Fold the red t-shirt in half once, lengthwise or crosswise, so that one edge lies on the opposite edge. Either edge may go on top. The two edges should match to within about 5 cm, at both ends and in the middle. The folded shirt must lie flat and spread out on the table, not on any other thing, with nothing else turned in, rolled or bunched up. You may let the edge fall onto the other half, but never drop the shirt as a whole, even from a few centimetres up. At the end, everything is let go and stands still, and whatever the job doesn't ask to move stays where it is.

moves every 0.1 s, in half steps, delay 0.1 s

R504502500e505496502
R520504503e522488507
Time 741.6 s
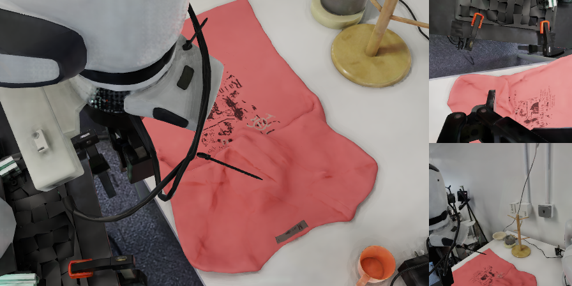C561 R467637330480596518458475588087e363547310

R545510506501500497500e547474516
R575518510e579460528
R602528515501498497500e616448539
R629542517499498498500e650442552
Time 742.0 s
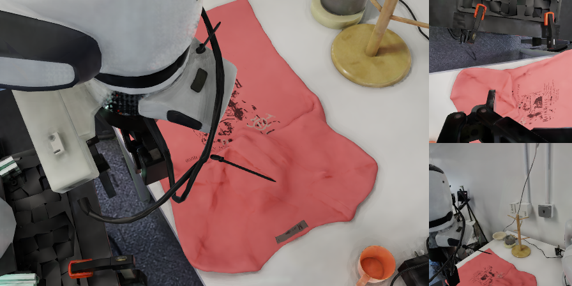C561 R472639331484597518459476588087e368545311

R650560517499496498500e684444562
R665584516497496499500e710454567
R672608513497494499500e731472572
R674632508496494500500e742494572
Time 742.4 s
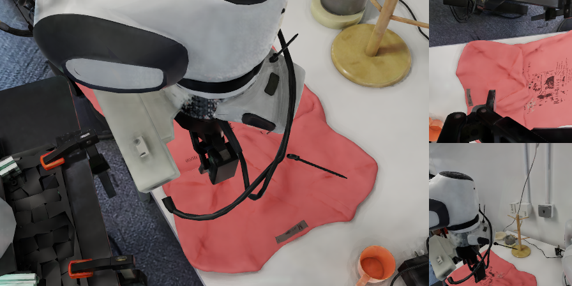C561 R492647334489598518458479588087e389539318

R670652508496494500500e745520569
R660670505496494500500e740544562
R645682504497494499500e730566553
R627686503497494499500e710584546
